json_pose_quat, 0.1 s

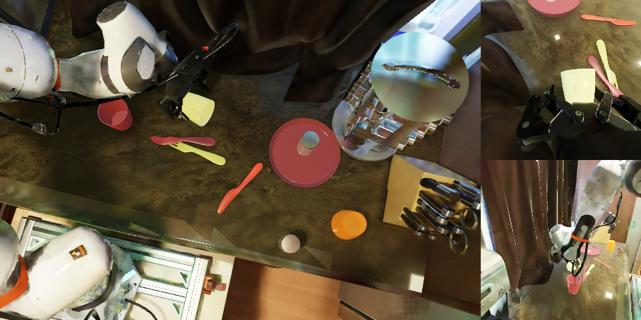R 468 -125 29, -15 -43 -89, -93 36 -2, 88. Camera 146 -314 1024, 20 4 -98, 22 -98 0
{"arm": {"position": [0.468, -0.125, 0.029], "rotation": [0.189, 0.550, -0.801, 0.139], "gripper": 0.088}}

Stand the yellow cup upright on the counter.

{"arm": {"position": [0.457, -0.113, 0.034], "rotation": [0.067, 0.572, -0.816, 0.047], "gripper": 0.087}}
